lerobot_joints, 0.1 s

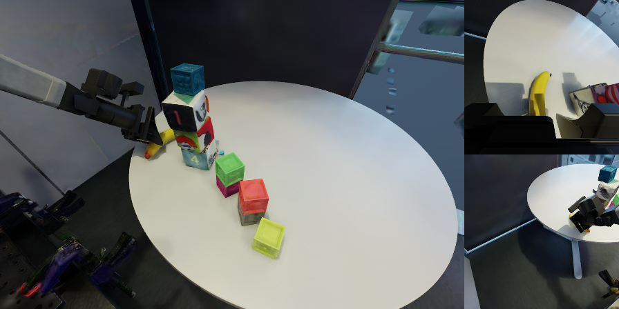R joints 9 131 82 2 20 -8, 526 16 37, 68 -24 -70, 2 -94 34, 61. Camera 236 -448 458, 62 36 -70, 51 -86 1
{"j1.pos": 8.5, "j2.pos": 131.2, "j3.pos": 81.6, "j4.pos": 1.8, "j5.pos": 19.6, "j6.pos": -7.9, "grip.pos": 83}

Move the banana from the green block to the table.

{"j1.pos": 9.2, "j2.pos": 126.8, "j3.pos": 79.4, "j4.pos": 0.1, "j5.pos": 20.5, "j6.pos": -7.1, "grip.pos": 83}
